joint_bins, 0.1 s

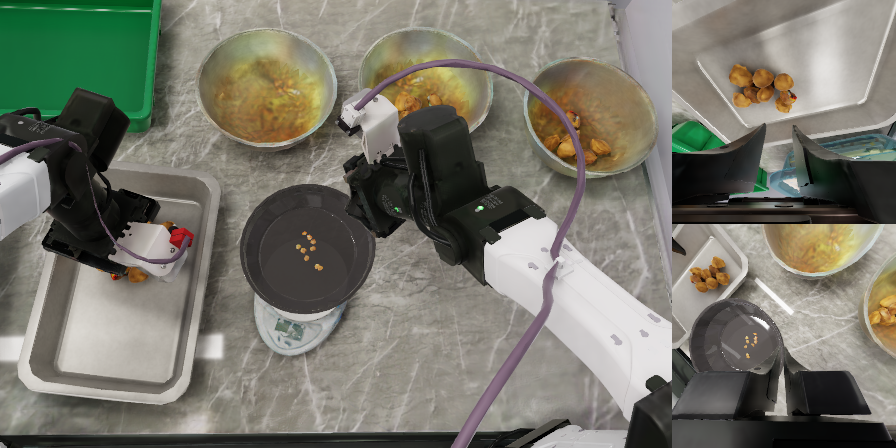R joints 26 85 55 -15 -17 -7, 322 -93 119, 47 57 -68, 68 -72 -13, 4. L joints -19 97 68 -62 10 94, 285 219 69, -7 -16 -98, -92 39 0, 40. Camera 3 -10 848, 37 -8 -93, -2 -100 8

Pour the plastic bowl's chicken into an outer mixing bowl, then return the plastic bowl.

128 130 125 131 128 128 0 128 128 128 128 128 128 125
